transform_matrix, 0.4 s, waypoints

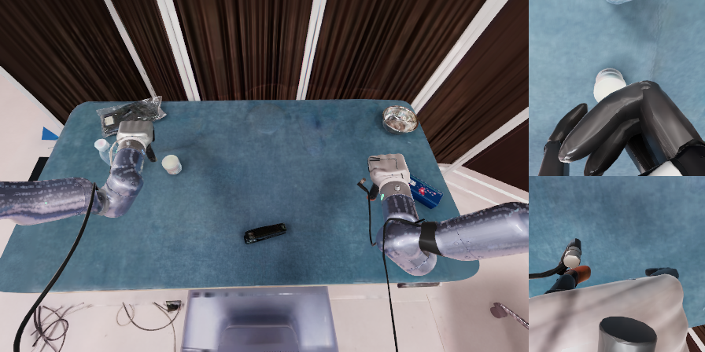R 439 -319 130, 7 -1 -100, 97 -21 7, 73, tips 1 82 133, -7 142 150, -15 76 83, -32 81 78, -49 78 72. L 571 318 124, 13 -14 -98, 97 21 10, 63, tips 8 83 130, 24 137 145, 24 81 83, 41 86 74, 58 82 68. Camera 146 -1 725, 48 -2 -88, -3 -100 1
right matrix: 0.215 0.974 0.069 0.439 0.977 -0.215 -0.007 -0.319 0.008 0.069 -0.998 0.130; gripper: 0.073; thumb: 0.001 0.082 0.133; index: -0.007 0.142 0.150; middle: -0.015 0.076 0.083; ring: -0.032 0.081 0.078; little: -0.049 0.078 0.072
left matrix: -0.194 0.972 0.131 0.571 0.967 0.212 -0.142 0.318 -0.166 0.099 -0.981 0.124; gripper: 0.063; thumb: 0.008 0.083 0.130; index: 0.024 0.137 0.145; middle: 0.024 0.081 0.083; ring: 0.041 0.086 0.074; little: 0.058 0.082 0.068

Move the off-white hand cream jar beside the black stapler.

right matrix: 0.216 0.974 0.068 0.439 0.976 -0.216 -0.007 -0.319 0.008 0.068 -0.998 0.130; gripper: 0.079; thumb: 0.001 0.083 0.132
left matrix: -0.142 0.977 0.162 0.573 0.978 0.164 -0.131 0.304 -0.155 0.140 -0.978 0.099; gripper: 0.076; thumb: 0.008 0.082 0.131; index: 0.024 0.139 0.145
